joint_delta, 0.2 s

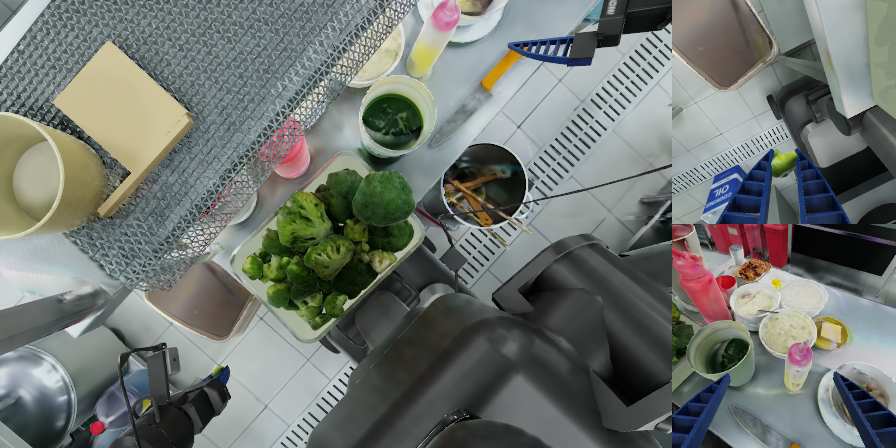R joints 44 -58 -68 -96 55 -81 27, 240 -511 297, 72 40 -57, 49 -87 1, 102. L joints -66 104 -79 -138 -85 -57 -116, 201 261 114, -7 -19 -98, -36 -91 21, 20. Camera 247 -113 760, -2 1 -100, -74 -67 1

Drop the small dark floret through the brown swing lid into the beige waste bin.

L523488479512444527462493
